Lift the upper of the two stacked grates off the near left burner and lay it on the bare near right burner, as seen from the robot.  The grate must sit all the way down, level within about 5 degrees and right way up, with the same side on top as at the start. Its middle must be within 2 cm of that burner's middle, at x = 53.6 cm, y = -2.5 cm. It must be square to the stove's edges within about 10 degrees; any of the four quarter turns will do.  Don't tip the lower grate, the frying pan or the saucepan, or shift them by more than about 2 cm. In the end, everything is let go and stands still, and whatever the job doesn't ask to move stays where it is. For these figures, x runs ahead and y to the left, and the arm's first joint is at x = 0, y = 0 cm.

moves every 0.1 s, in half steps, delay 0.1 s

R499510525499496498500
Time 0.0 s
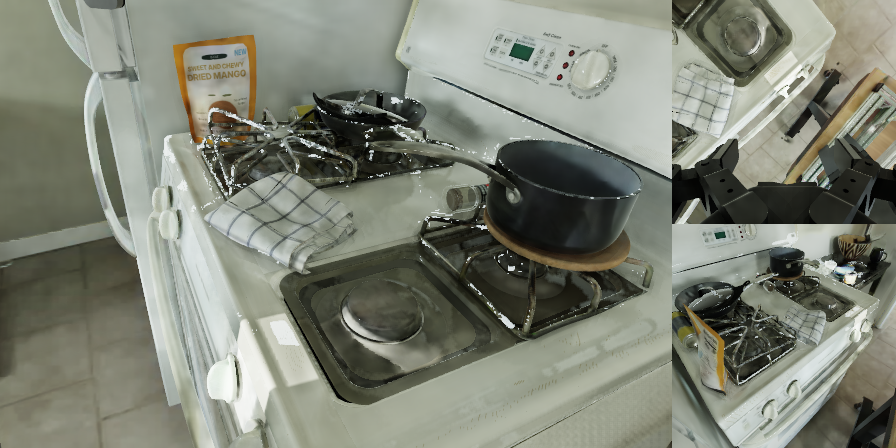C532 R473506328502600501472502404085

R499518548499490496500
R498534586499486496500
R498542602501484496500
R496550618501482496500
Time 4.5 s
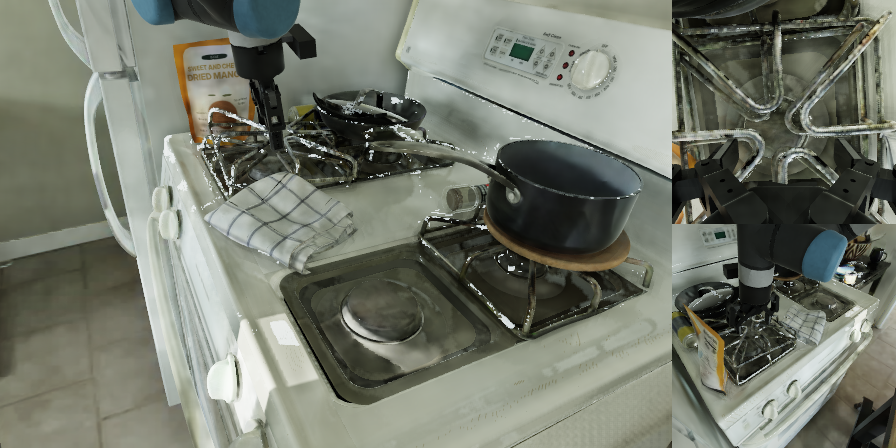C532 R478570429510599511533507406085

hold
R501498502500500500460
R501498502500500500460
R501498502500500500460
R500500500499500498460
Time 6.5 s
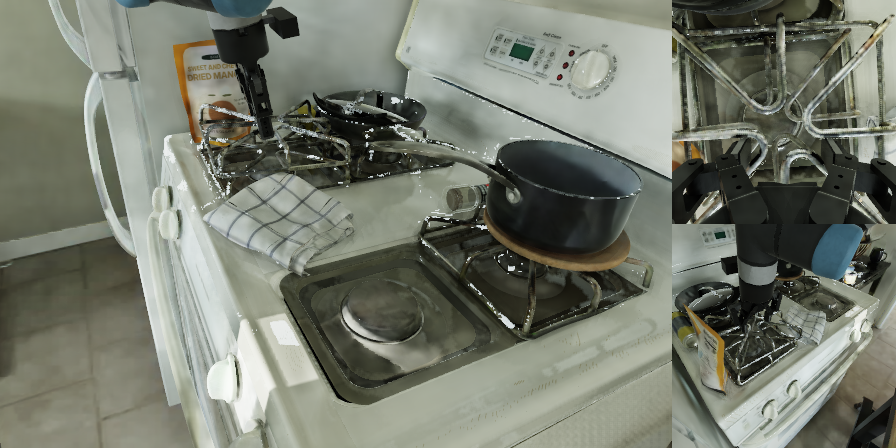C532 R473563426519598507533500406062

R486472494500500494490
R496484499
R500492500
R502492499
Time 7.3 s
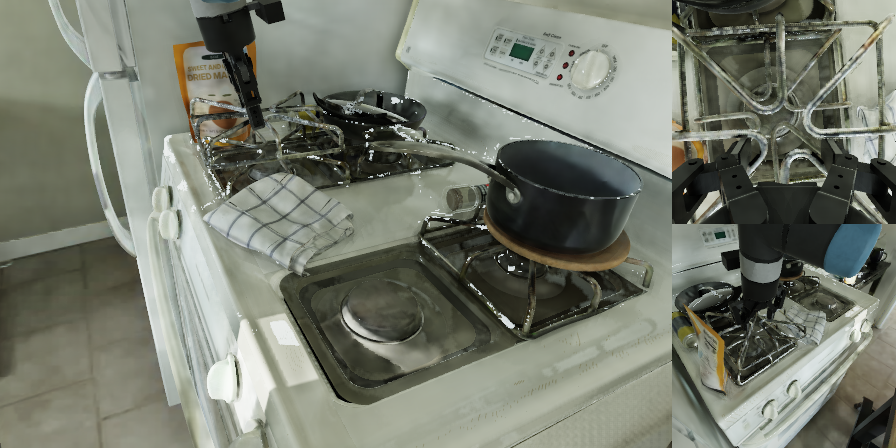C532 R471560426522597507533499406062

R502496499
hold
hold
hold
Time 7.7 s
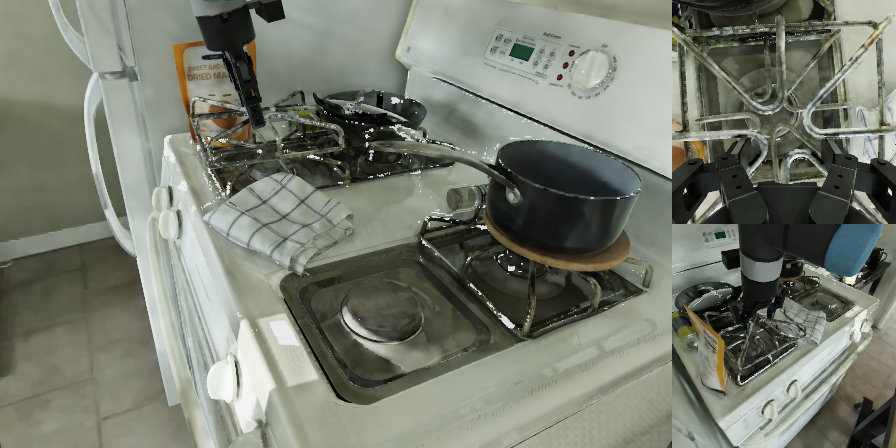C532 R471560425522597507533499406062

R511498480
R521498458
R539498424
R548498405498498501490
R555500388
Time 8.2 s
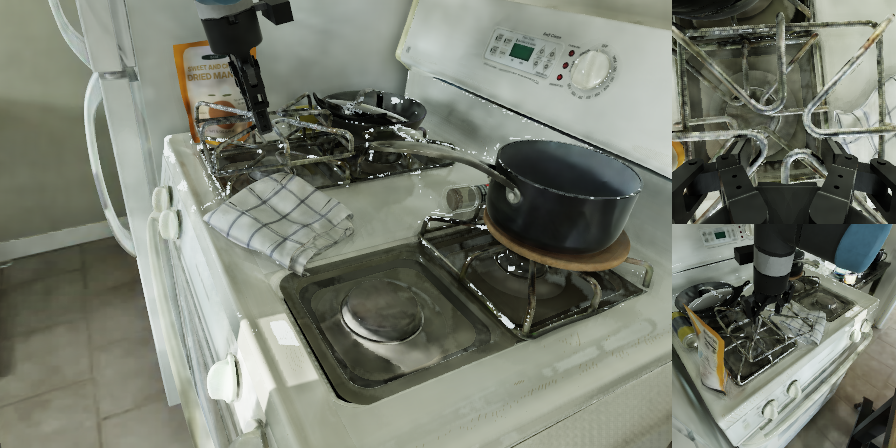C532 R478560414522597507534499406062

R554500384
R554502383500496500490
R554502383
R554504383498494501490
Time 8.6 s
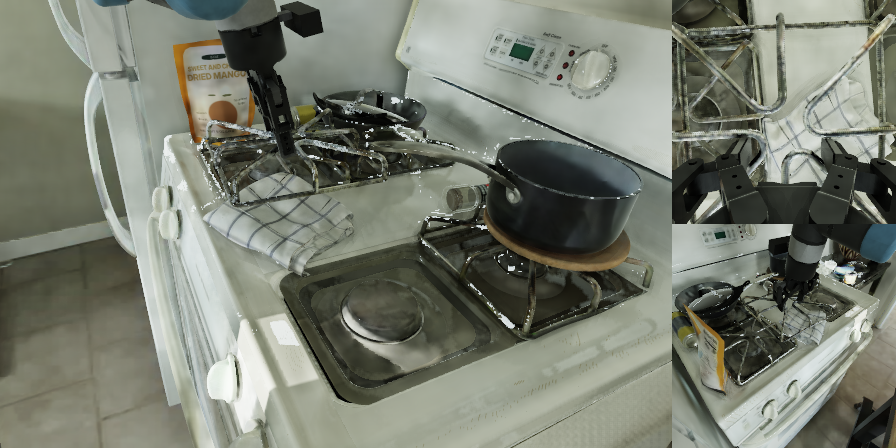C532 R488559393522597506536498407062

R552504383
R552504383498496501490
R554504384498496501490
R557506388
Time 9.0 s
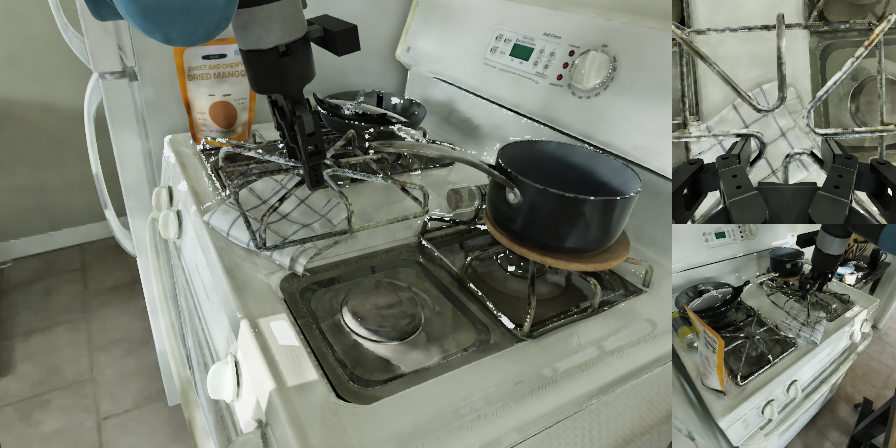C532 R498560371522597505538497408062

R558508392500496500490
R557510400500496500490
R555510409
R549520423499496502490
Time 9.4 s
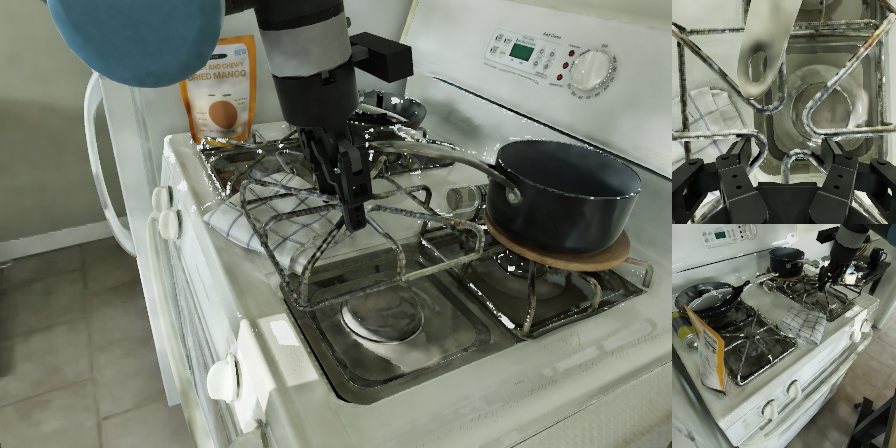C532 R509561352522597505540496409062

R547530432
R535548456
R526558476
R512562499
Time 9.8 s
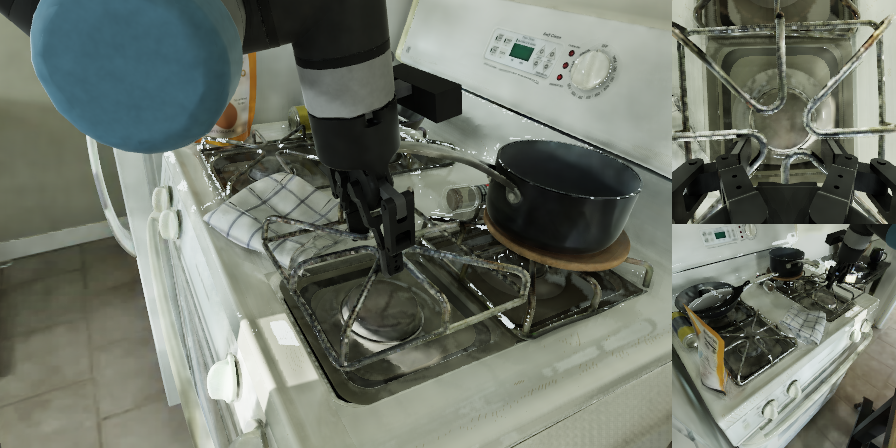C532 R516568342522597505541495409062

R506558505
R499548511
R498542509
R496532507
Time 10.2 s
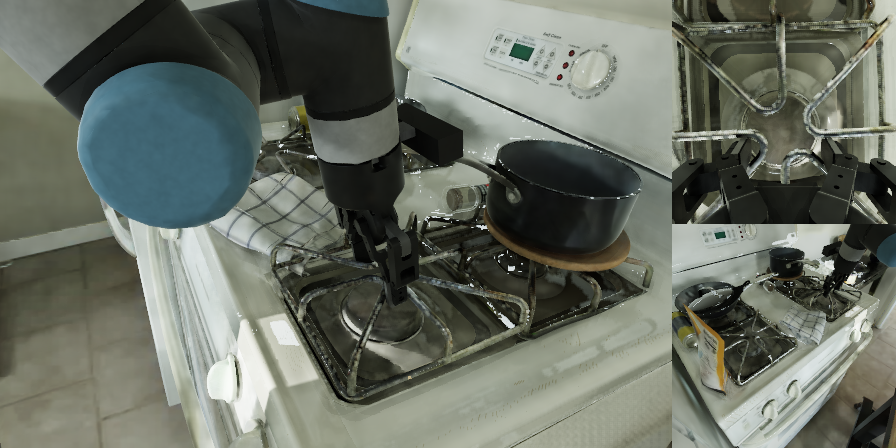C532 R517576343522597505541496409062

R495526506
R495516504
R495510504
R494508502
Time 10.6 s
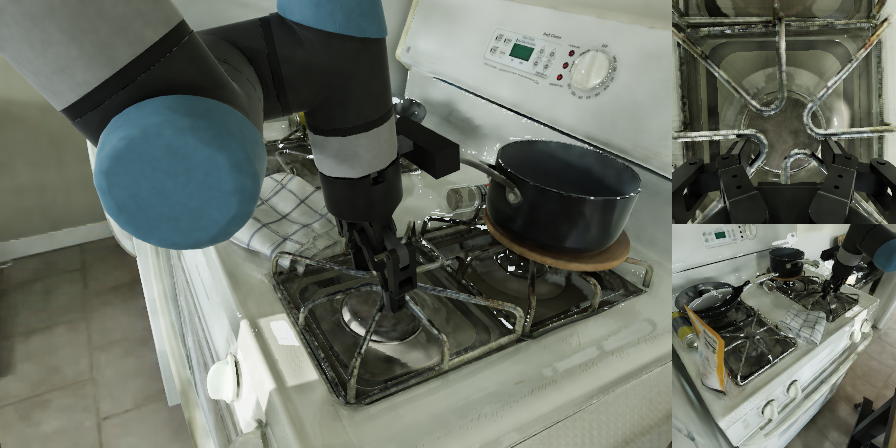C532 R517578344522597505541496409062

R494508502
R496508501
R496506501
R496506501
R496506501
R496506501
R496504501
R496504501
R496504501
R496504501
R496504501
R496504501
R496504501
R496504501500500500523
R496504499500500500523
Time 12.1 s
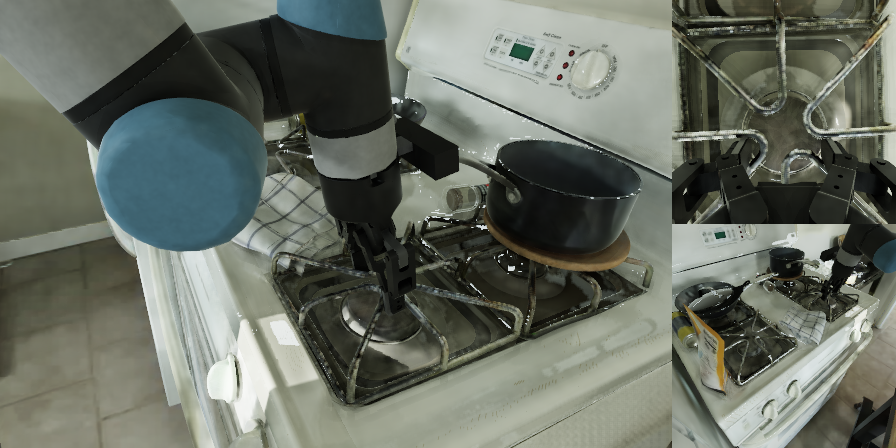C532 R517578344522597505541496409062

R496504499500500500523
R496504501501500502517
R498502501500500500505
hold
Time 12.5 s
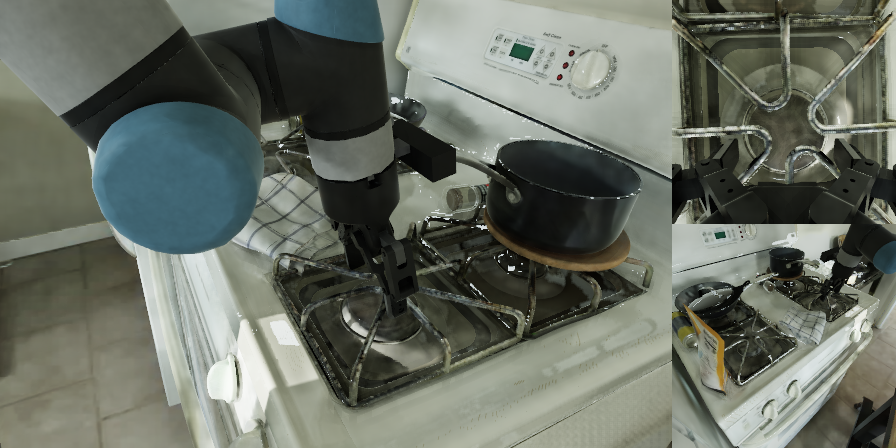C532 R517579344521598505541496409085

hold
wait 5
R498490499
R491480496
R486458496
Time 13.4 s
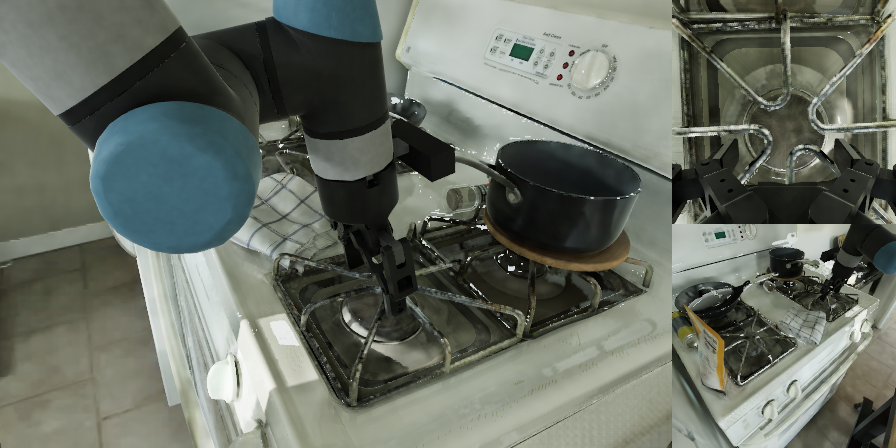C532 R516578344522597505541496409085

R486444496
R486428496
R486422494
R488428495
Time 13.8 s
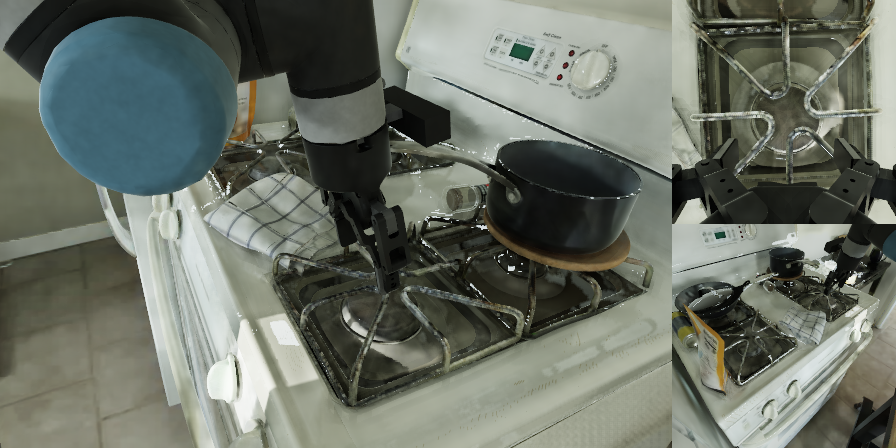C532 R513567343521598505541496409085

R493442496
R498468499
R502484499
R504494499
